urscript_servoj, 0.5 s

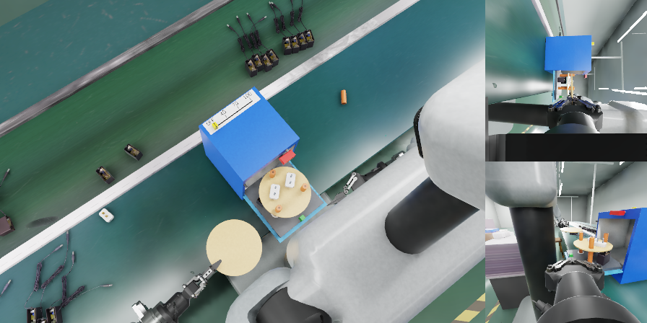R joints -102 19 -3 107 17 43 -23, 101 -86 125, 12 96 -24, 99 -13 0, 0. L joints 88 -13 7 -81 -89 24 81, 149 265 168, 17 -98 -6, 4 -6 100, 4. Camera 89 247 1242, 22 -18 -96, -58 -81 1
servoj([-1.7794, 0.3328, -0.0516, 1.8597, 0.2989, 0.7446, -0.4015]) # right
rq_move(255) # right
servoj([1.5330, -0.2266, 0.1272, -1.4222, -1.5517, 0.4115, 1.4147]) # left
rq_move(243) # left

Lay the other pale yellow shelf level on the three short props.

servoj([1.4567, -0.2503, 0.1188, -1.6151, -1.4943, 0.5014, 1.2997]) # left
rq_move(255) # left
